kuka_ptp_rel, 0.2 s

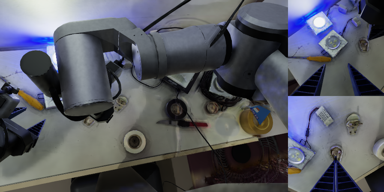R joints -68 -20 75 -100 -60 86 48, 232 38 60, 0 0 -100, -70 -72 0, 4. L joints 19 63 -23 -143 26 45 77, 237 174 94, 48 -41 -78, -65 -76 0, 54. Camera 135 6 623, 20 -20 -96, -17 -97 17

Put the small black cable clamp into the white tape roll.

R: PTP_REL {A1 0.20, A2 -0.14, A3 0.21, A4 -0.21, A5 0.09, A6 -0.01, A7 0.12}
R: GRIP(0.0)
L: GRIP(54.3)
